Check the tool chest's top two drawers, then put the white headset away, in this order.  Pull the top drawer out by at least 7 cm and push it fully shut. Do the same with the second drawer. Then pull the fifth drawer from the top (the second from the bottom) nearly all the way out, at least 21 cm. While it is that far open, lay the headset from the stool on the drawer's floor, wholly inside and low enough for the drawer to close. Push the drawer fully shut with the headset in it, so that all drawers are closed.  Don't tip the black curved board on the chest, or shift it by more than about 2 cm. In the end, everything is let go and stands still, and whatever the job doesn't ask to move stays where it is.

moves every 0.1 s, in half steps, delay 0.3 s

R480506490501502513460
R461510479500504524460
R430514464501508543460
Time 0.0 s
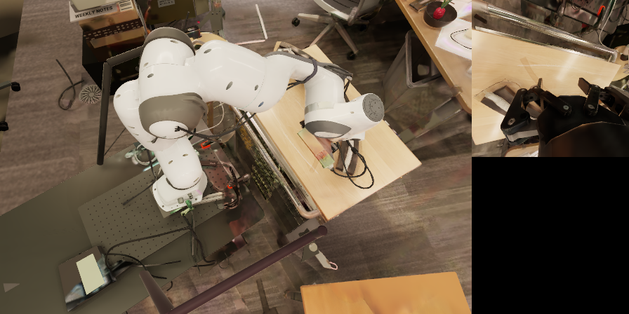C566 R565718357484596522437473573087e468606331

R415512451502514556460
R407506445500516564460
R405502446500518569466
R408498453497518569476
R410496457497518569486
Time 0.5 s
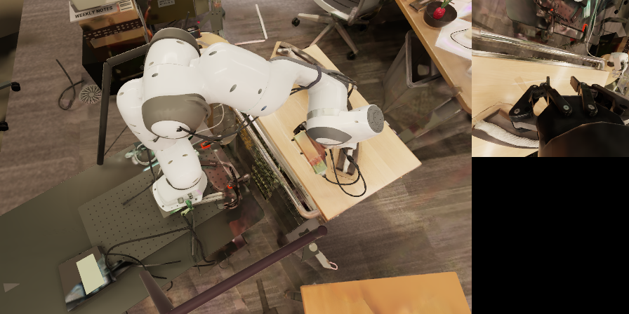C566 R553721352465591523445460574050e470606331

R411492463494520570500
R413488467493520571500
R415482471491520570500
R420478474491520570500
R424474479490520569500
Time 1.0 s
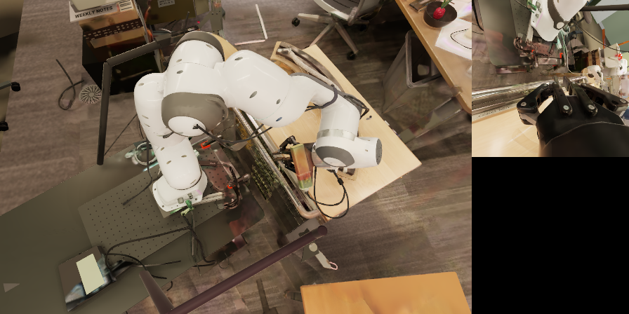C566 R532721343432569526473443578020e480609334

R426472483488522571500
R430470491487522569500
R434468496486524571500
R435466505484524570500
R436464510484524570500
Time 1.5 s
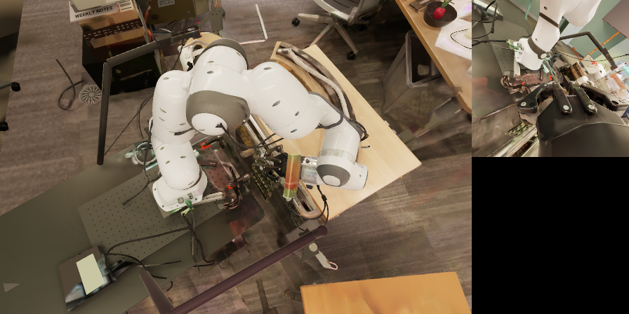C566 R513718338411532532509444582020e493615336

R437464519484526570500
R438462524482526569500
R444462529480528569500
R451462534480528569500
R460466538478528568500
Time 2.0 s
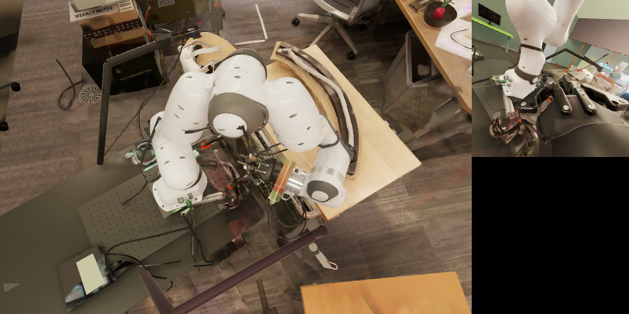C566 R501713339409500540537459583020e502621338

R467470538478528568500
R482480539475530566500
R493488537474530567500
R504500535470532565500
R514510532470532565500
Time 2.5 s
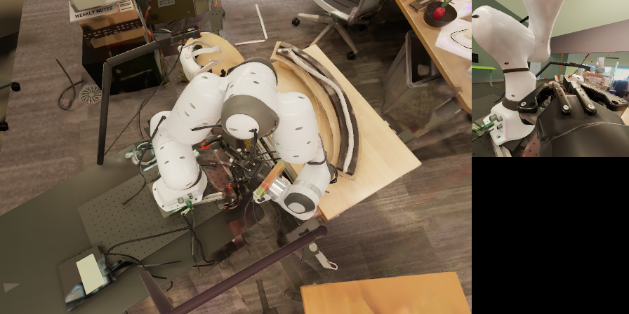C566 R492708345423469556561492579020e509628339

R522524531466532564500
R531534529466532564500
R537548524464532563500
R542558520463532562500
R548570512461532561500
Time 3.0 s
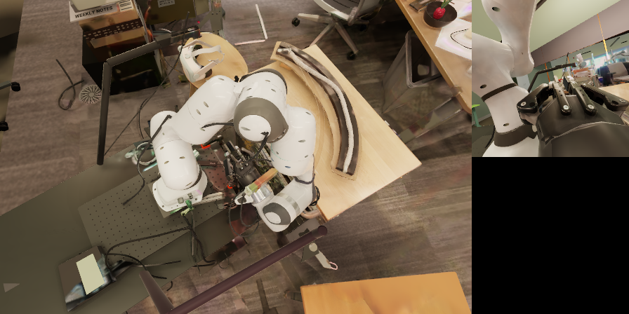C566 R492711351446459573570526566020e516635340

R554578504461532558500
R562584496462534556500
R568590488460534555500
R578596477460536555500
R584600472461536553500
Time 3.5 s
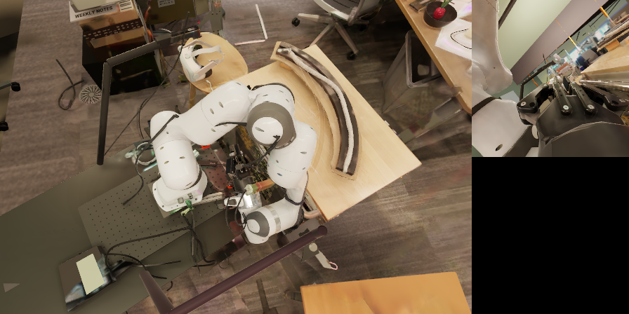C566 R499724354476465591566563542020e523646341

R592614468463538552500
R595626468463538552500
R592634478466534547500
R590634488468532544500
R583618508476526537500
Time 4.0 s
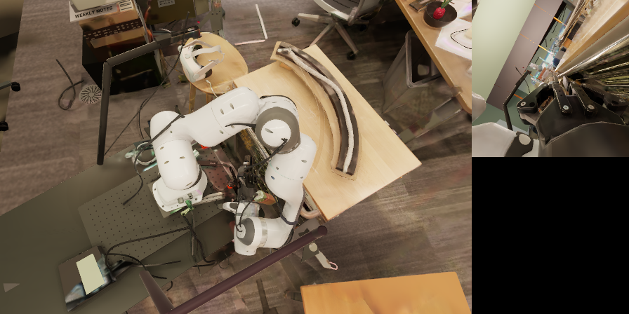C566 R514742350507485599548587510020e528656341

R578602525482522532500
R565576530490518525500
R554558527493516520500
R537536517495510514500
R523520506497506510500
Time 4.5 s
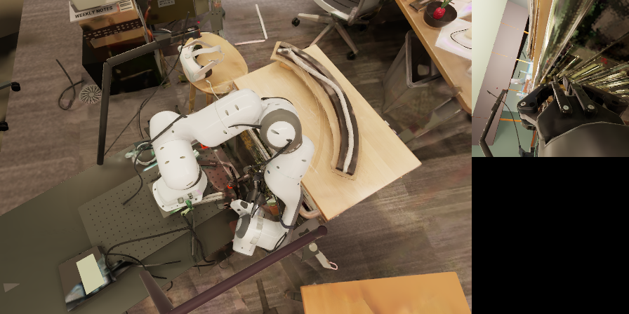C566 R530765349527506596527595486020e529662344

R514508501498504506500
R513504499499504504500
R511504498
R511504498
R510502500
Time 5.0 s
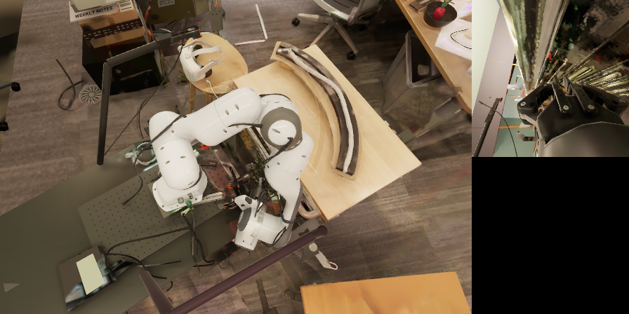C566 R535770352531510595522596483020e529663347

R507500500
R506498502
R506496502
R504496501
R503496500
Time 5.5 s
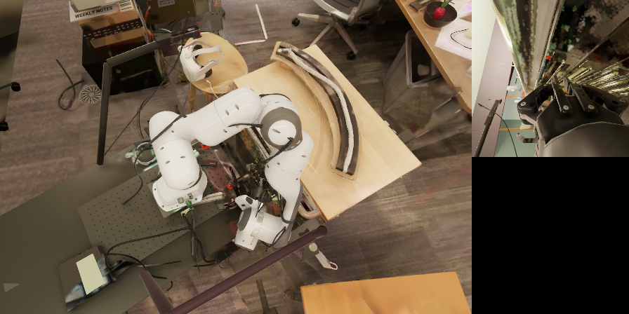C566 R535771352532511594520596482020e529663347

R501496498
hold
hold
hold
hold
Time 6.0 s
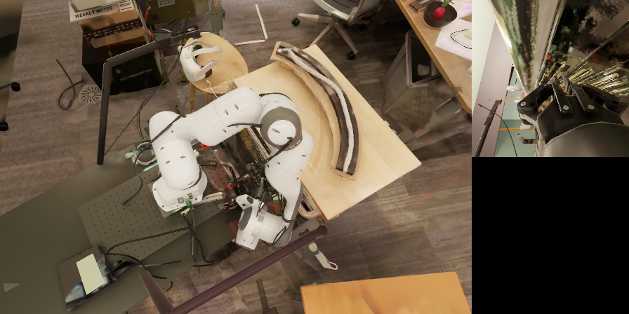C566 R536771352532511594520596482020e529662347

hold
hold
R507498507504508495500
R516496512507516490500
R527494517507516490500
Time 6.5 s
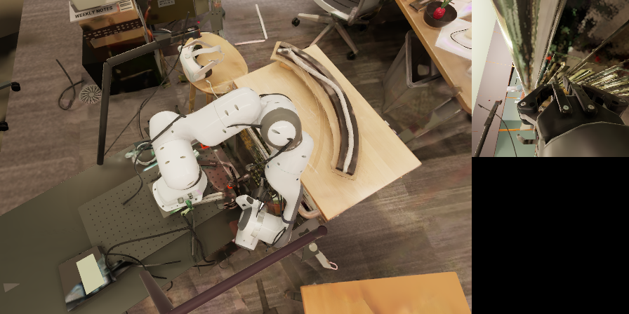C566 R536771352532510594520596483020e529662346

R532492518503512492500
R532490518502506494500
R532490518
R527492514
R523496512
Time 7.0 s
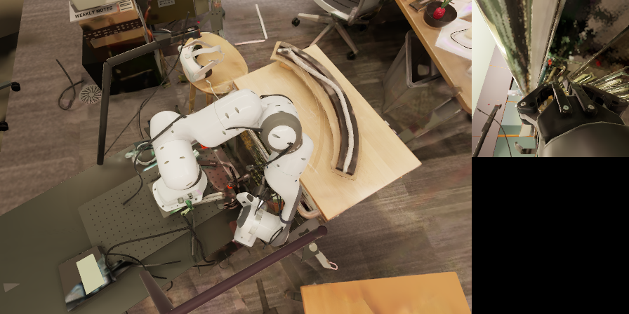C566 R540770354538506592521597485020e529662345

R517496510498502499480
R516496509501502498480
R514496508500500500482
R513496509500500497486
R513496509500500497486
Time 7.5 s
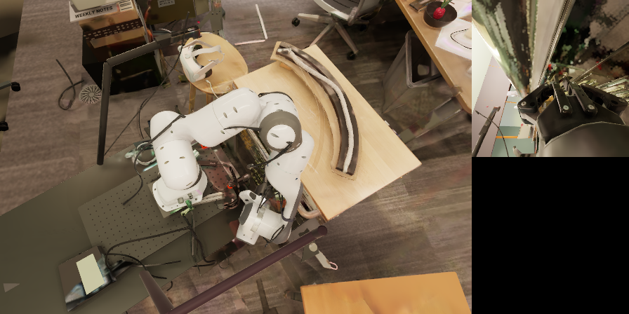C566 R543770355539506592522596484016e529660345

R513496509498500496487
R513496509
R513496509
R513496509
R513496509
R513496509
R513496509
R500496503
R488498496
R467498484497488498490
R444498472494478498490
R420498460493468500490
R406498452491460496490
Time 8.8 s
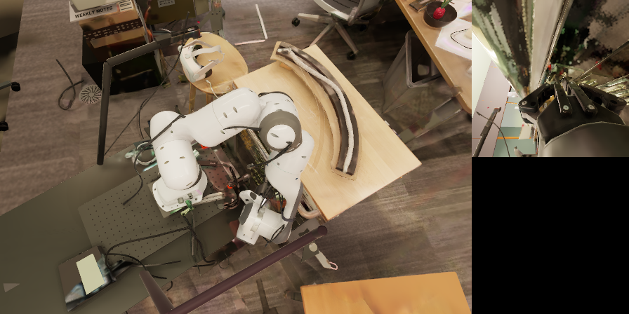C566 R543770355539506592521597485014e529660344

R408498453491460491490
R414496455494460488490
R430496464497466488490
R442496471499472487490
R461496479501480488490
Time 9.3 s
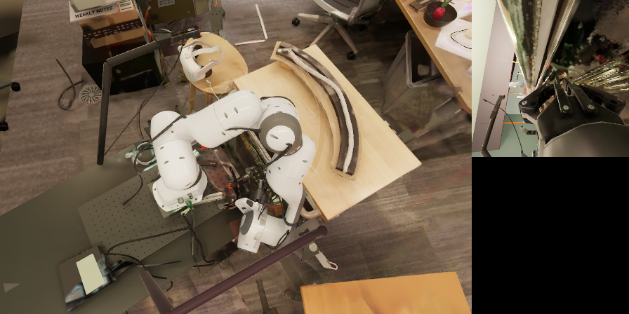C566 R532770350524511596519597484014e529660342

R471494486501484488490
R477494488500488490490
R478494489501490491490
R478494489501490491490
R478494489501490491490
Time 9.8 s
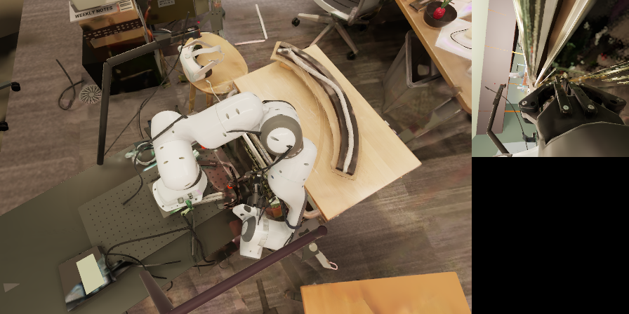C566 R526770346515512598522596485013e530663341

R481494492501492491490
R489494495500494493490
R496494499
R502494501
R503494502
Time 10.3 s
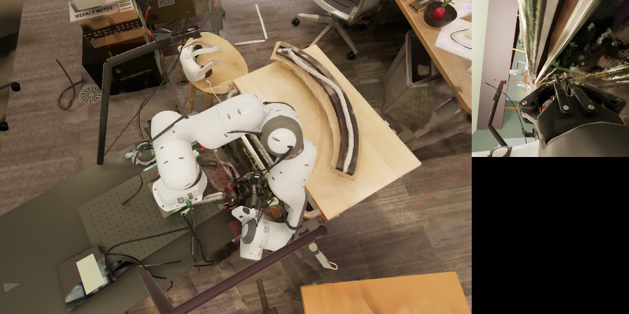C566 R523770345512511599525596486013e530664341

R503494502
R505494504
R505494504
R505494504
R519496511502506501490
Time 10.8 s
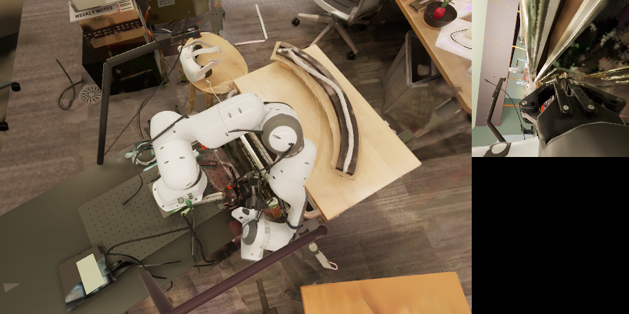C566 R523770345510512599527595486013e531666343

R536498519502512504490
R560498533502524504490
R585498547504534505490
R583498545503534507490
R585498547505538506490
R578498542505538506490
R566498535505534506490
R559498531504530508490
R553498529505528506490
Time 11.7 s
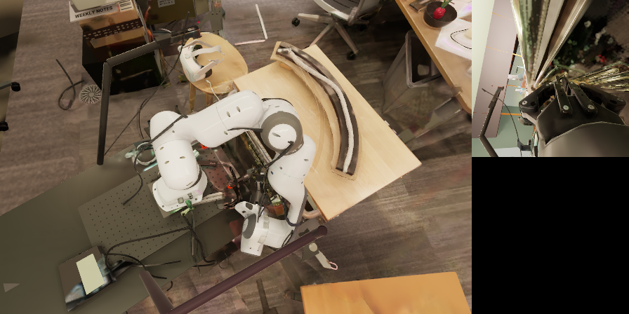C566 R531770349521510597526595485013e530664344

R550498526505526506490
R547498524505526506490
R544500522505524506490
R542500520505522506490
R540500519505520506490
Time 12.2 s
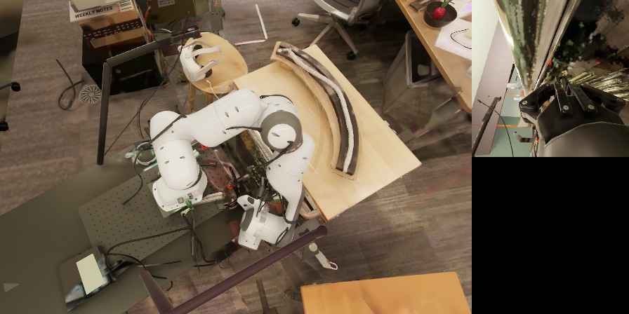C566 R538770353532508595526595484012e529662345

R540500519503516507490
R540500519503514507490
R542500520501514508490
R539500518501514508490
R539500518503514507490
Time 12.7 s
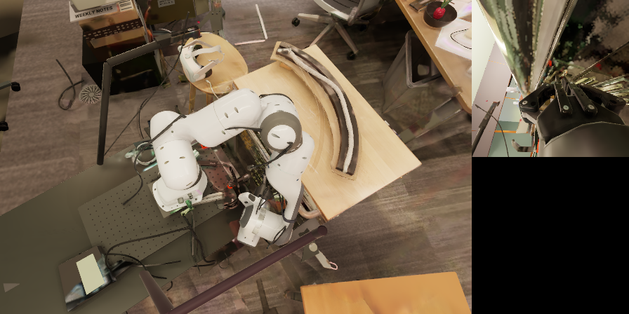C566 R541770355535506593526595484012e529661344

R539500518503514507490
R539500518503514507490
R539500518503514507490
R539500518503514507490
R539500518503514507490
R539500518504512508490
R539500518504512508490
R526500512504512508490
R514500505504512508490
R514500505504512508514
R514500505504512508509
R514500505503512507509
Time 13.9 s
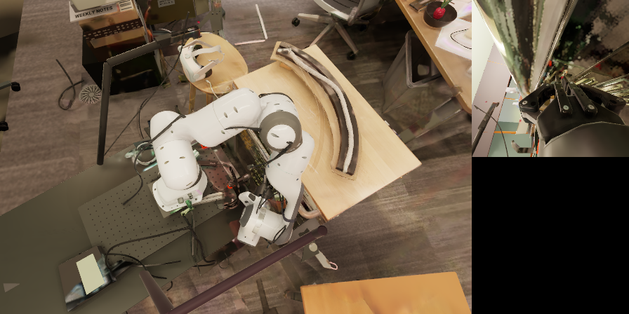C566 R541770355535507593525595483012e529660344

R512502504503512507500
R512508501501510508500
R512508501501508508500
R512508501501504506500
R512508501
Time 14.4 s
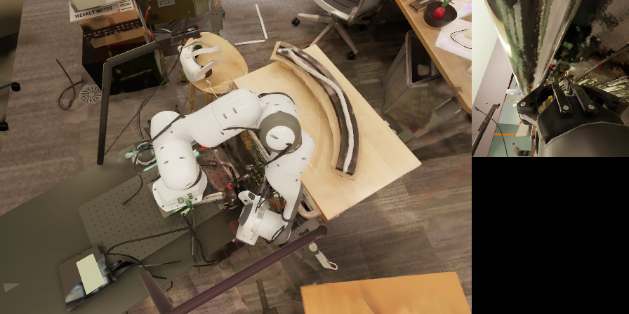C566 R541769355538506592525596484021e528659343

R512508501
R513508499
R513508499
R492508487494490501500
R470510473492480501500
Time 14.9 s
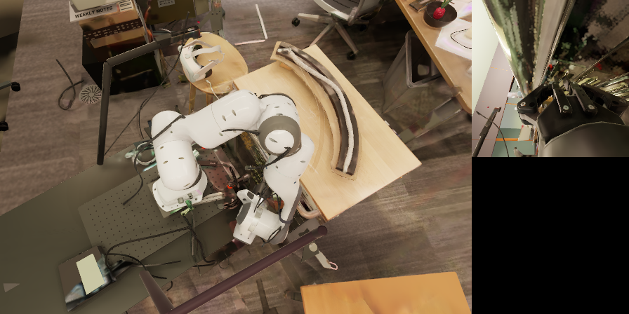C566 R541769355540506591521596484021e528657341

R454506444483466493500
R439504417476454482500
R446514404470444473500
R455528406469438471500
R486558389467442471500
R515584370463446473500
R539616368465460477500
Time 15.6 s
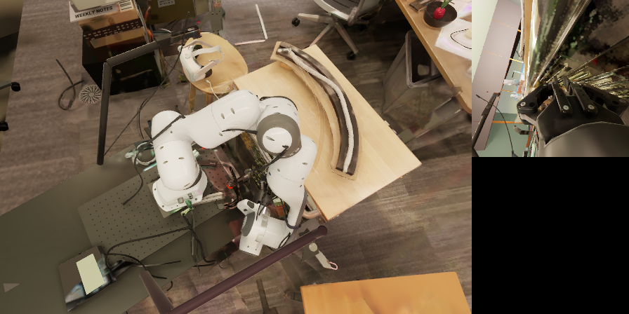C566 R536768346525513596531593479021e528656338

R550640376467470481500
R554666418483486485500
R559686459498498489500
R515702489517510497500
R471710499530518507500
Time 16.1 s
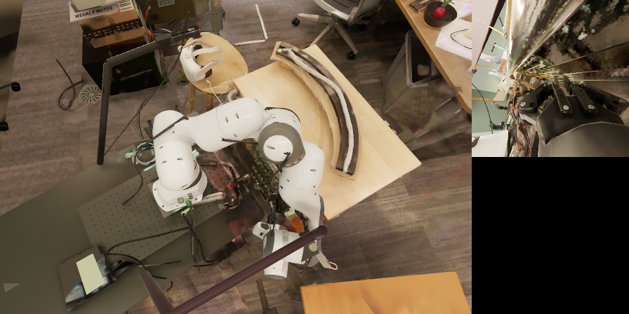C566 R546779325512532594550580467021e530663332

R426682520544520514500
R401650537554520517500
R405594560564514514500
R417552573567512509500e446650414
R433514580570508506500e445624426
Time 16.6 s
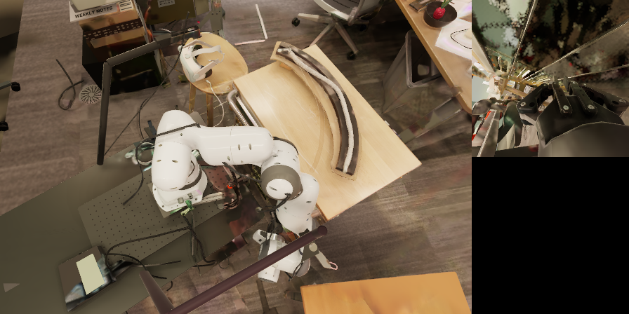C566 R550808323526523594546583467021e532686317

R439486584572504503500
R443458582575504502500
R440444583575502502500
R443432579569498500500e463570476
R447426573563496499500e468554479
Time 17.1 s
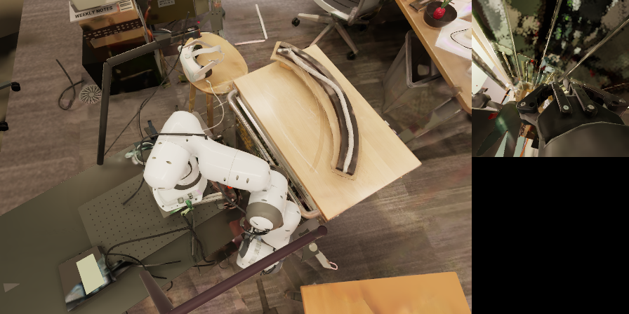C566 R542812336539487591540591496021e525705301

R457430553551496498500
R463436535542496496500
R461452523533494499500
R458462521527494500500
R458478517520494502500e489520495
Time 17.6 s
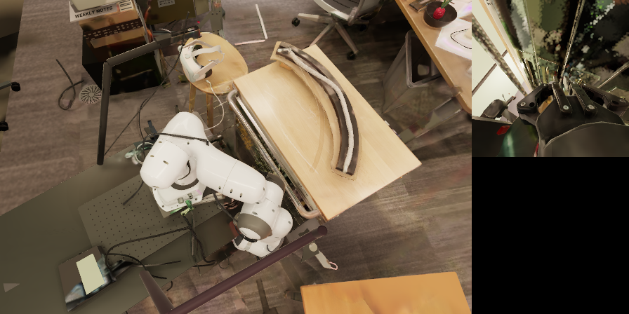C566 R542797349541455579544586527021e521711297

R459488515516494502500e489520495
R461496513512496504500
R462502512509496504500
R461506513506494505500
R459508515506494505500
